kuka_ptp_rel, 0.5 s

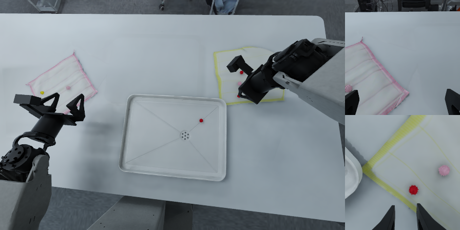R joints -67 -68 98 100 -48 -53 24, 511 -347 69, 7 9 -99, 79 -62 0, 23. L joints -32 5 2 -126 4 26 0, 441 248 125, 93 0 -37, -1 -100 -2, 89. Camera 323 -145 541, 19 8 -98, 8 -99 -7

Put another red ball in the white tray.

R: PTP_REL {A1 3.97, A2 0.94, A3 -3.75, A4 -2.21, A5 3.05, A6 0.31, A7 1.62}
R: GRIP(23.4)
